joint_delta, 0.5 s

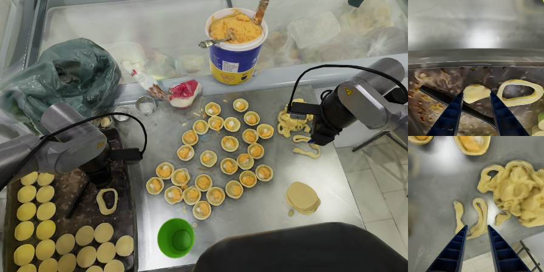R joints -50 -68 37 -86 103 -88 50, 413 -345 52, 3 5 -100, 91 -41 1, 31. L joints -92 67 -102 -94 -85 -65 -56, 385 295 22, -2 12 -99, -98 -18 0, 41. Camera 143 28 755, 41 -6 -91, -14 -99 0

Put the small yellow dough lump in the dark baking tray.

R431535574556507493478501 L537497543506475483497497
